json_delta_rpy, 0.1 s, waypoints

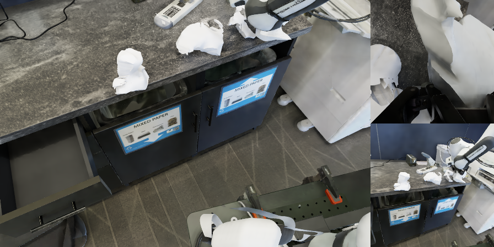R 727 -82 105, 28 -51 -82, -86 -51 2, 45. Camera 25 351 685, 51 -10 -85, -19 -98 0

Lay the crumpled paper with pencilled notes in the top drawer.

{"arm": {"position": {"x": 0.1, "y": -0.5, "z": -0.4}, "rotation": {"roll": 0.3, "pitch": -0.3, "yaw": -0.4}, "grip": 0.06}}
